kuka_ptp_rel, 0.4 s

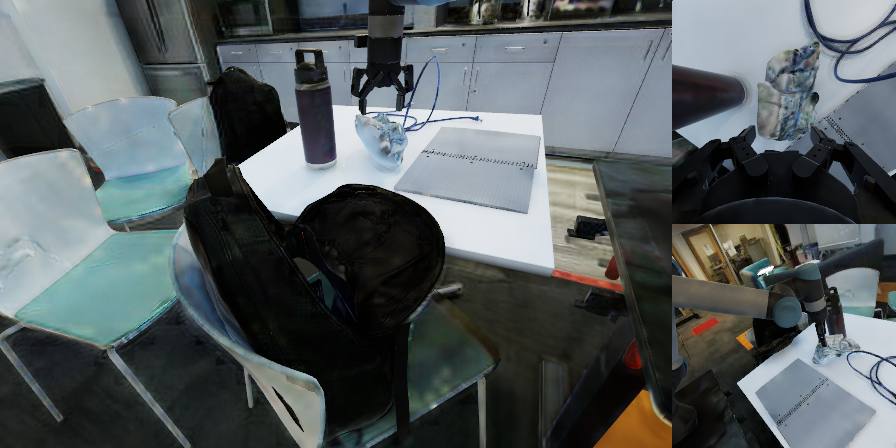R joints -212 -57 87 -121 -86 17, 653 -229 132, 4 4 -100, -74 -66 -6, 85. Camera 381 532 369, 40 -71 -57, -89 -44 -8

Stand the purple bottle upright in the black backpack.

PTP_REL {A1 0.00, A2 0.00, A3 0.18, A4 -0.17, A5 0.00, A6 0.00}
GRIP(85.0)
